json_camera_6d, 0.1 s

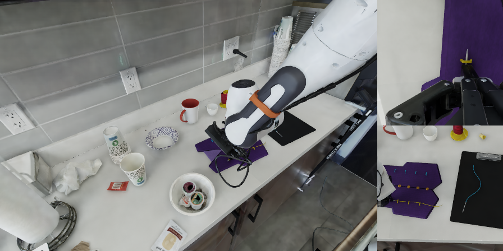R 183 132 767, 6 76 65, -47 -55 69, 1. Camera 631, -6 -76 -65
{"arm": {"position": [0.183, 0.132, 0.767], "rotation": [-0.878, 0.351, -0.325, -0.475, -0.552, 0.685], "gripper": 0.001}}

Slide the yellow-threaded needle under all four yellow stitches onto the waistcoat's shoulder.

{"arm": {"position": [0.182, 0.132, 0.769], "rotation": [-0.881, 0.352, -0.316, -0.468, -0.551, 0.691], "gripper": 0.000}}
